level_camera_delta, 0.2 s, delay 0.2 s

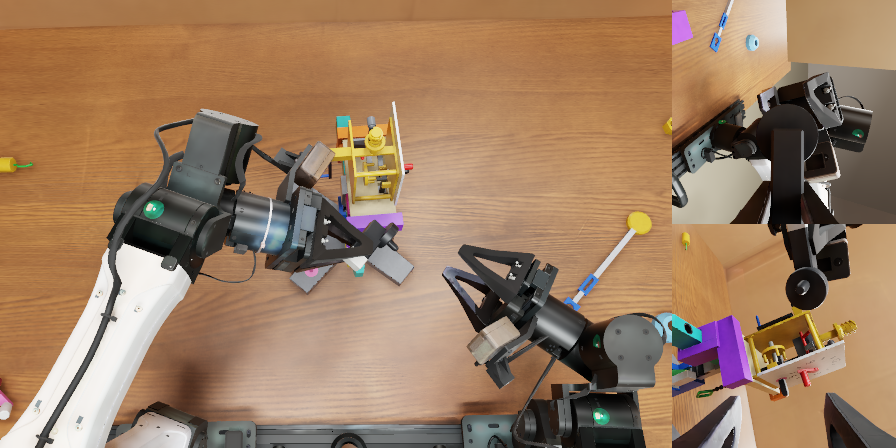R 149 644 180, -82 -3 57, 25 -92 31, 44. L 26 596 187, 93 36 -11, 36 -93 -3, 14. Camera 913, 0 94 34, 100 0 0

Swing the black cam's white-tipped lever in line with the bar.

R522524485475488500501 L494505510537524510486
